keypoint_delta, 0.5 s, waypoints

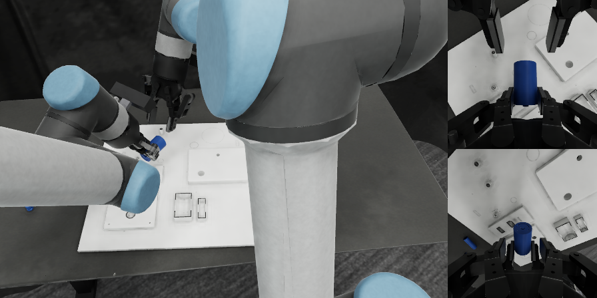R -141 572 615, -23 91 -36, 84 0 -54, 46. L -175 618 562, 24 91 35, 84 -1 -54, 31. Camera 726, 0 74 68, 100 0 0

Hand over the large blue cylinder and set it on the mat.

R501497500497501503504501498 L374552435454500533502499491
